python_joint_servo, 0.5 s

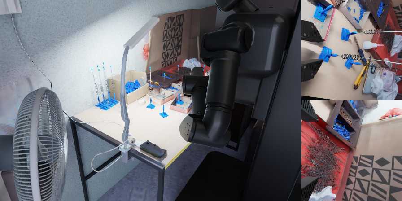R joints 26 -21 -51 -133 -9 52 63, 374 -457 150, 76 31 -58, 37 -93 -1, 108. L joints 14 41 -40 -153 17 60 -6, 192 -56 59, 30 -70 -64, -90 -44 6, 39. Camera -230 981 626, 51 -72 -47, -81 -59 1
right.servo_j([0.462, -0.368, -0.882, -2.316, -0.162, 0.904, 1.094])
right.gripper.move(0.108)
left.servo_j([0.242, 0.722, -0.704, -2.666, 0.295, 1.044, -0.099])
left.gripper.move(0.039)

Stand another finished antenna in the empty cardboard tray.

left.servo_j([0.219, 0.739, -0.739, -2.670, 0.322, 1.040, -0.070])
left.gripper.move(0.040)
